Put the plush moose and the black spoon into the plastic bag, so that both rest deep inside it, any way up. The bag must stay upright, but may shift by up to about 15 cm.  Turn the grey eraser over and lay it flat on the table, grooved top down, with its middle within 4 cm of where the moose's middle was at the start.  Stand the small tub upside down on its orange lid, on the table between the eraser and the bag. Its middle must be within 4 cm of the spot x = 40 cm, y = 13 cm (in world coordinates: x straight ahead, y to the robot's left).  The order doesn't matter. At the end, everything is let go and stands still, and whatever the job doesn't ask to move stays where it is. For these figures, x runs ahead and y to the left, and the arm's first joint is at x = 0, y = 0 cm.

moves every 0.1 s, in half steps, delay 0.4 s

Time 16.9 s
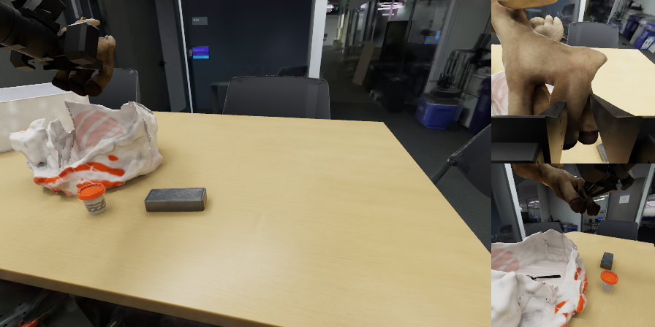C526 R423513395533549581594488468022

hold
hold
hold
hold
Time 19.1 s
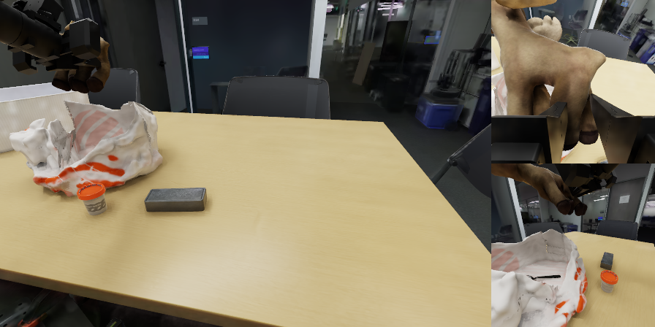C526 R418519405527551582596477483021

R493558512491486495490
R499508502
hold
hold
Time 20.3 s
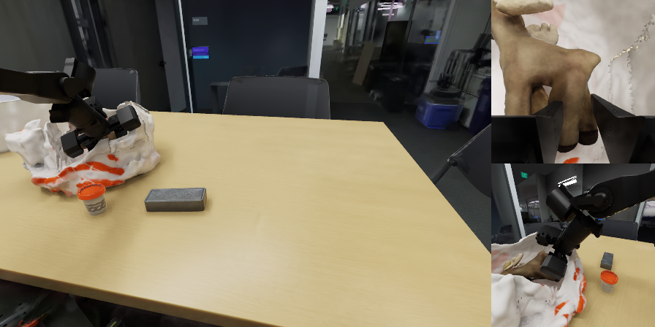C526 R412567419508574567589465528041

R497480494497492496500
R496462486496482491500
R498446478497472485500
R501442476498468483500
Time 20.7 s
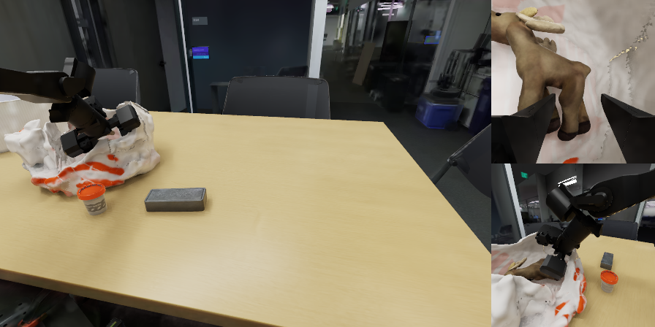C526 R412567420508574567589465528058

R507446474497466480500
R511448474498464478500
R515454472498464478500
R521456473498464478500
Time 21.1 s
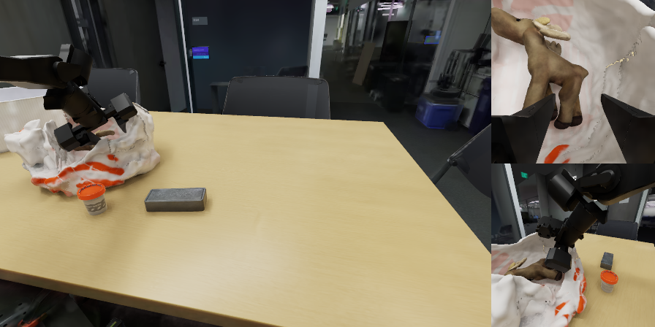C526 R411558416503575566580459544058

R525458470500464479500
R527462471500464479500
R524468476500470482518
R519472481501476485518
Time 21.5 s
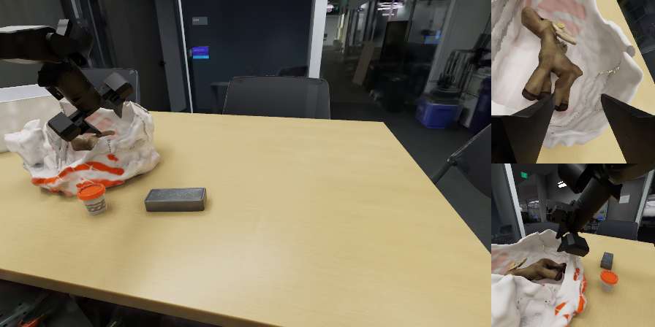C526 R414548411497577564561450562058

R510484489502488492507
R501494494
hold
hold
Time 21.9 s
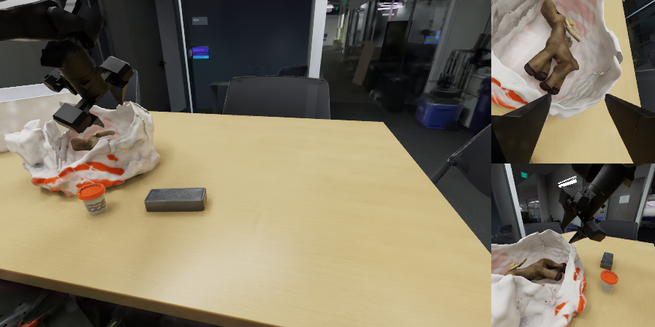C526 R419541407492577563540445573079

hold
hold
hold
hold
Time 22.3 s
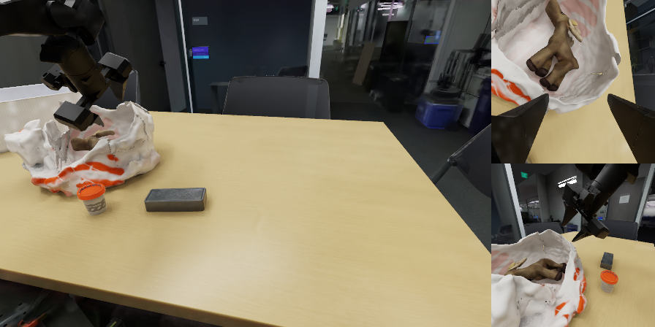C526 R420540406492577563537444574075

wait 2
R510512494496500495500
R532546478481498481500
R564586452461496463500
R588614424442490451500
R596616399430482447500
R594602387426476452500
R581578389427472459500
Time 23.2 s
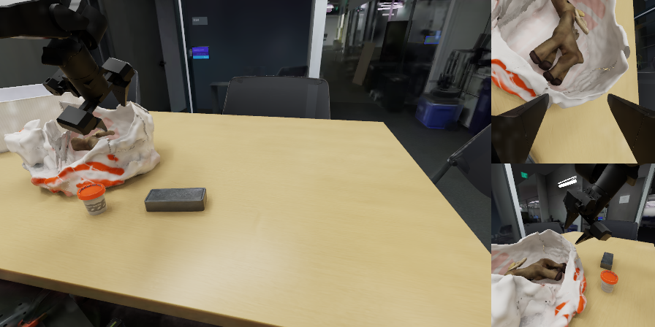C526 R423546403497583556532447579075

R565550407439474470500
R538526441461482484500
R514510473483492493500
R503502495
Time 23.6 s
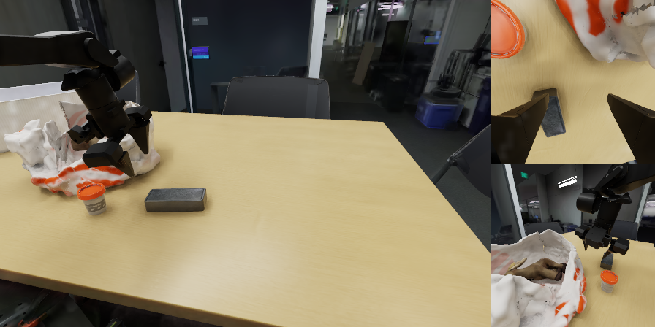C526 R443568380525596509504490599075

hold
hold
hold
R507508499506504501495
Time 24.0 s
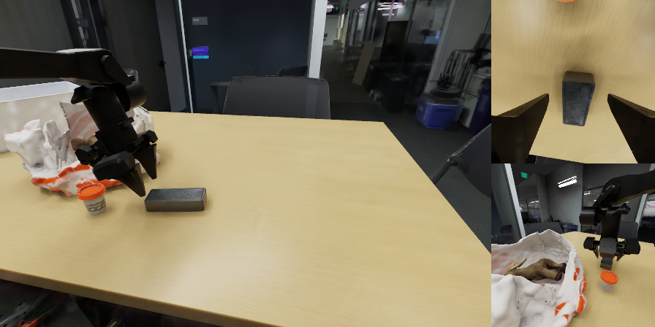C526 R448572372532595494496508600075

R512520499513510500495
R512528499511508501494
R512528499504506500500
R508522502
R507524499
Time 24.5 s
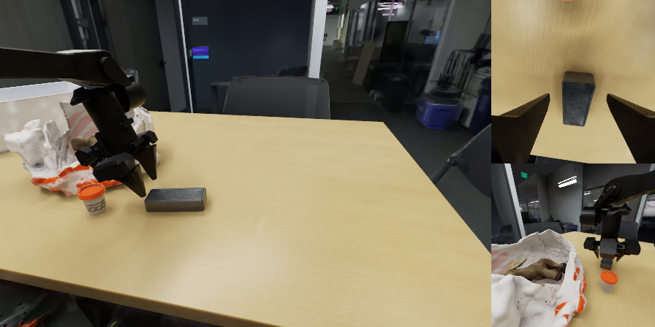C526 R449573372531595496497505600070

R509526500
R507528499
R504520500502500501495
R500512500502500501495
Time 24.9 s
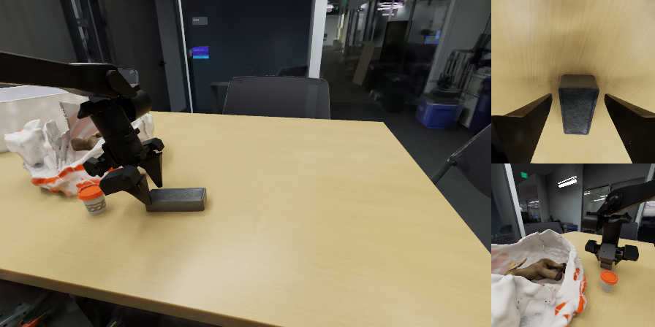C526 R450578372531595499501501600067

R500506500500500500491
R500500500498500499491
R500498500500500500491
R500498500500500500491
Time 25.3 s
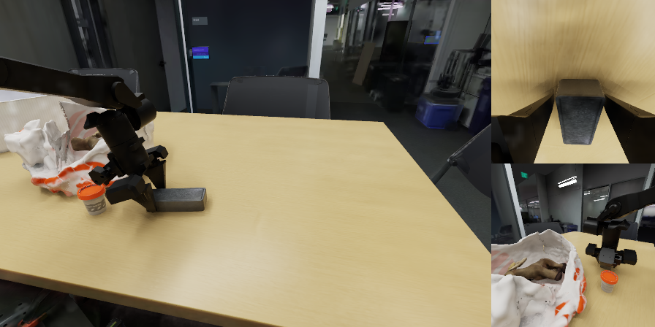C526 R452582372531595499502500600061

R501500498500500500491
R500500500500500500491
R498484499500498500491
R500468500500500500495
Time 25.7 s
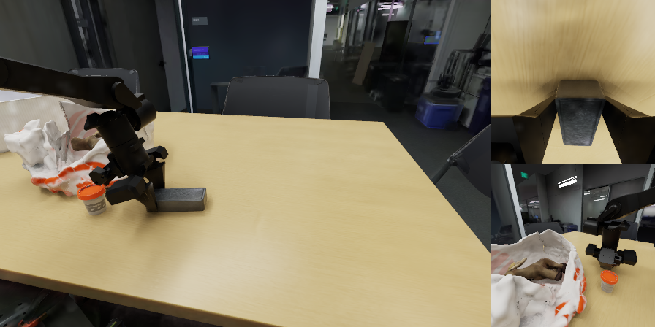C526 R452582372531595499502501600048

R501448498500500500495
R499436497500500500495
R499442497500500500506
R501452498
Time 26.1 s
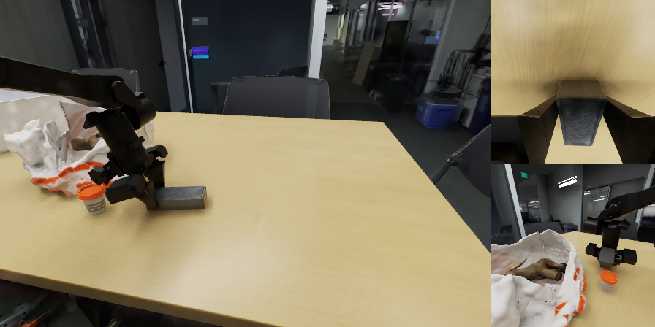C526 R452580372531595499501500600045

R500476500
R500492500
hold
hold
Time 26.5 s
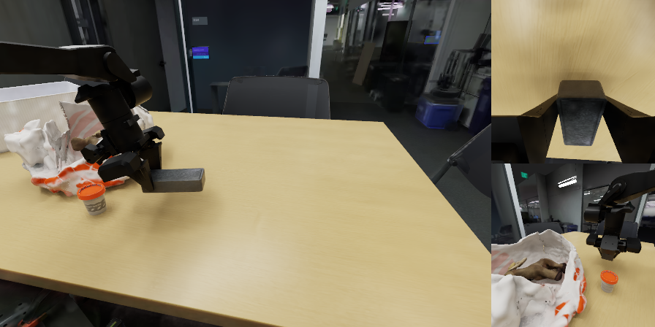C526 R452569372531595499501500600045

hold
hold
R500502500507522499507
R500500500515546501500
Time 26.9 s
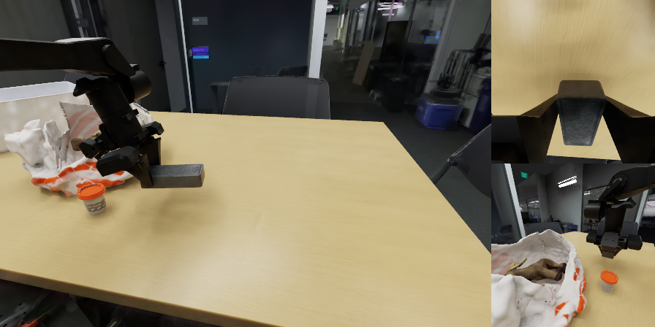C526 R452567371531595499501501600045

R503500499519540503500
R504500500518520505500
R505498498517508507500
R508498497517508507500
R505498498509506505500
hold
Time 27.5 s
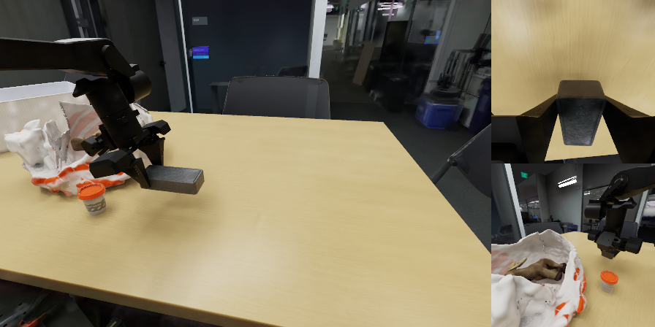C526 R452568371531595501524492597046

R504498500513508505500
R509498496527514510500
R514500496534518513500
R512498495534518513500
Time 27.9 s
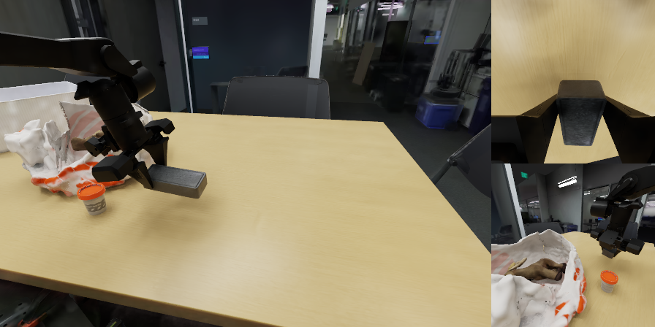C526 R453567371527596507528485595046

R512496495533518515500
R512494495531518514500
R512486495532518512500
R512482495532518512500
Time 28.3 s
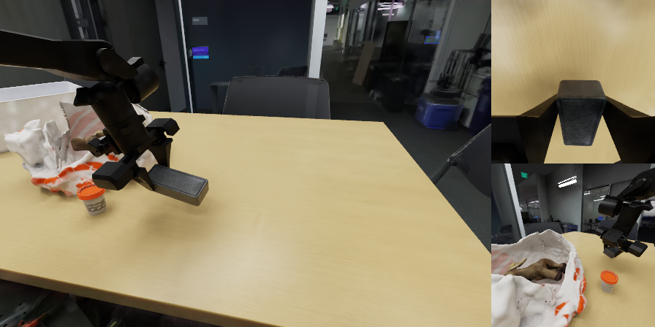C526 R455567370523595521538471588046

R512478495534518513500
R512478495534516513500
R513480493531516514500
R513480493531518514500
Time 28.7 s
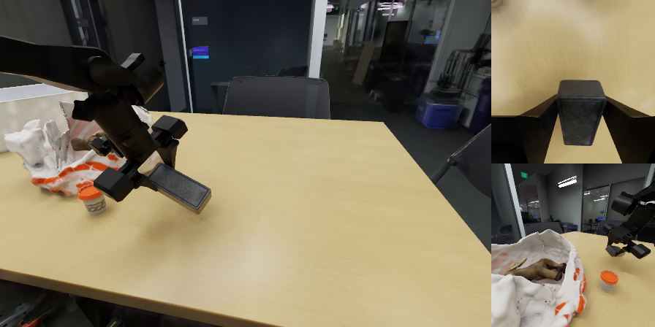C526 R458566369519590539552457574046

R512480495532518512500
R514482494534518513500
R514482494534518513500
R513484493534518513500
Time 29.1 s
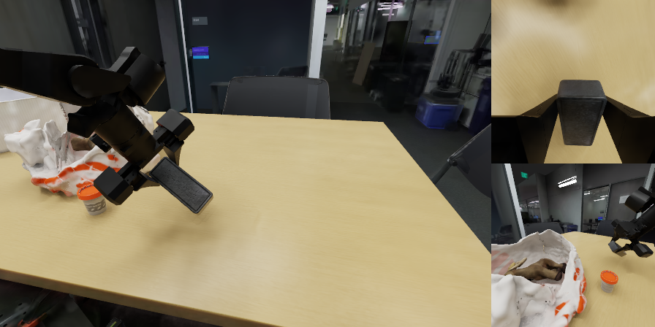C526 R461561367517580558566447553046

R511486492531518514500
R513488493531518514500
R514488494532518512500
R514490494534518513500
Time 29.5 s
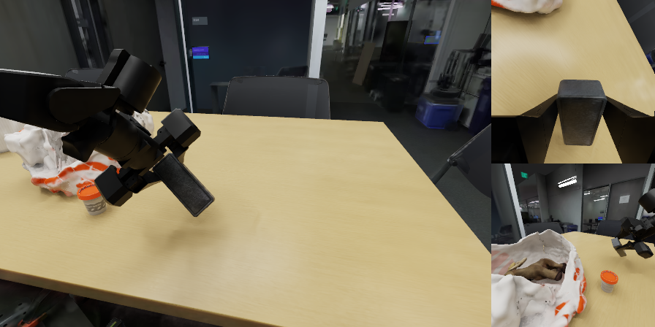C526 R463558366519566573577444531046

R514490491534518513500
R514492491531516514500
R514492491532516512500
R513492493534518513500
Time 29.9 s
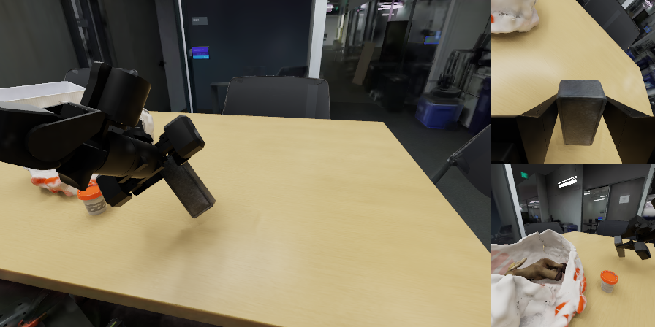C526 R466556365524550583584447508046

R514494491533518515500
R515494492533518515500
R515498490531518514500
R514498491532518512500
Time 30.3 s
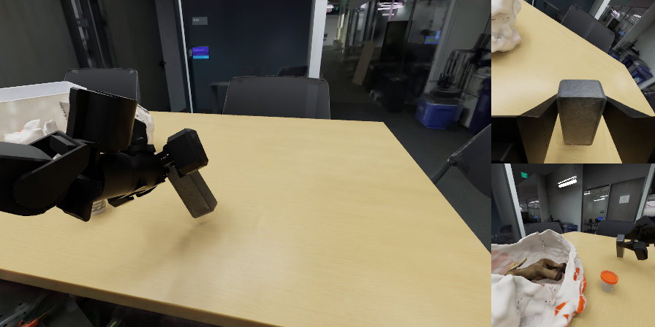C526 R469555363531533589588455486046

R514496491534518513500
R514498491534518513500
R514502491533518515500
R514506491533518515500
